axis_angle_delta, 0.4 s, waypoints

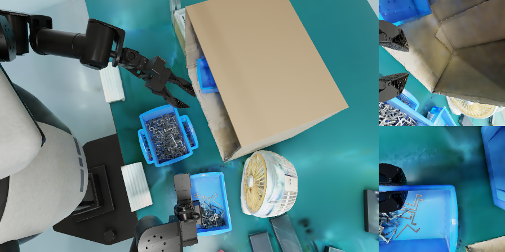R 316 -197 39, 12 15 -98, 98 -19 9, 4. L 418 137 150, 63 -55 -55, -70 -70 -9, 38. Camera 321 -160 952, 8 25 -96, 95 -31 0

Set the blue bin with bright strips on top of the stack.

right position: 0.0 0.0 0.5; rotation: -0.01 -0.36 0.93 0.1; gripper: 0.0
left position: 3.9 1.8 -1.6; rotation: -0.22 -0.27 0.94 12.0; gripper: 3.9
